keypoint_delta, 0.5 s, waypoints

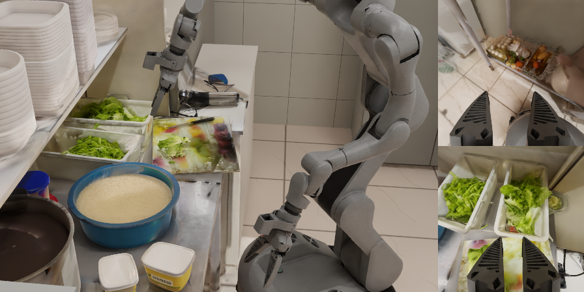R -237 953 1849, -37 93 2, -3 -3 100, 54. L 121 1292 1356, -43 88 -21, -42 1 91, 119. Base. Camera 1101, 0 52 86, 100 0 0

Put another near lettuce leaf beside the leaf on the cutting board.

R455471534476498529507489535 B500500500
